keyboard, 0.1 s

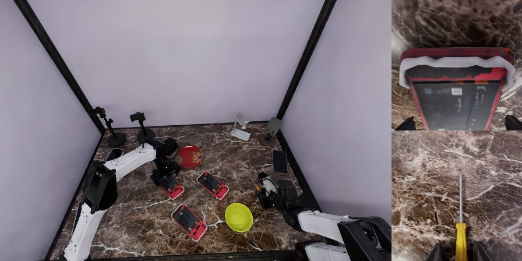R 279 812 349, -28 68 68, 93 1 38, 32. L -163 800 409, 10 99 -13, 77 0 64, 94. Camera 826, -2 73 68, 100 3 0

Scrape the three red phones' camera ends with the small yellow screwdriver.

R> f1 x1 L> f1
